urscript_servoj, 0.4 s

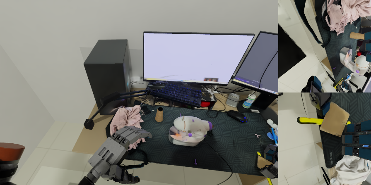R joints 81 -38 29 86 -77 -78 -47, 369 -622 33, 0 -12 -99, -58 81 -10, 56, tips -101 -55 142, -115 -134 144, -81 -140 137, -55 -156 134. L joints -121 -86 13 105 70 -70 72, 344 23 155, 0 -42 -91, 99 -10 5, 145, tips -105 36 147, -158 206 126, -127 222 126, -95 235 127. Torso joints 525. Base. Camera 128 1 744, 75 1 -66, 0 -100 -1
servoj([1.4155, -0.6673, 0.5100, 1.4971, -1.3406, -1.3613, -0.8278]) # right
rq_move(155) # right
set_thumb([-0.101, -0.055, 0.142]) # right
set_index([-0.115, -0.134, 0.144]) # right
set_middle([-0.081, -0.140, 0.137]) # right
set_ring([-0.055, -0.156, 0.134]) # right
servoj([-2.1099, -1.5028, 0.2288, 1.8264, 1.2187, -1.2186, 1.2501]) # left
rq_move(0) # left
set_thumb([-0.105, 0.036, 0.147]) # left
set_index([-0.158, 0.206, 0.126]) # left
set_middle([-0.127, 0.222, 0.126]) # left
set_ring([-0.095, 0.235, 0.127]) # left
set_torso([0.525])
set_base([0.000, 0.000, 0.0000])

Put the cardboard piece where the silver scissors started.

servoj([1.4249, -0.6680, 0.5245, 1.5673, -1.3204, -1.3568, -0.9054]) # right
rq_move(157) # right
set_index([-0.115, -0.135, 0.144]) # right
set_middle([-0.081, -0.139, 0.137]) # right
rq_move(1) # left
set_thumb([-0.104, 0.036, 0.147]) # left
set_ring([-0.095, 0.234, 0.127]) # left
set_base([0.000, 0.000, -0.0006])
